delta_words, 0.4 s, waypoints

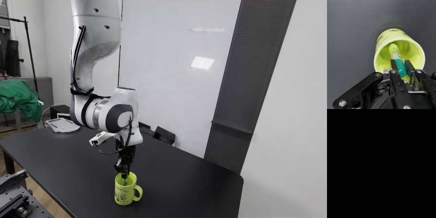R -95 452 535, 5 100 -1, 25 0 97, 17. Camera 573, 4 29 96, 99 -13 0

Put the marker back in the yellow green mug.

R down 1 tipaway 0 close 17
